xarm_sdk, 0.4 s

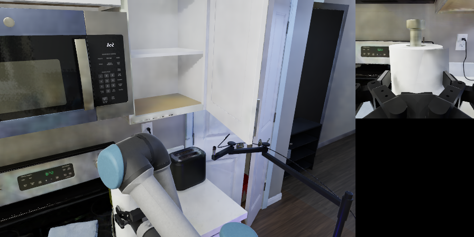R 167 404 247, 76 65 0, 65 -76 1, 85. Camera -578 116 889, 93 12 -34, 12 -99 0
arm.set_servo_cartesian([166.9, 403.7, 246.8, 104.5, -89.3, 115.8])
arm.set_gripper_position(849)

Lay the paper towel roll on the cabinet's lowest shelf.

arm.set_servo_cartesian([172.6, 408.7, 247.6, 57.9, -89.6, 162.3])
arm.set_gripper_position(450)
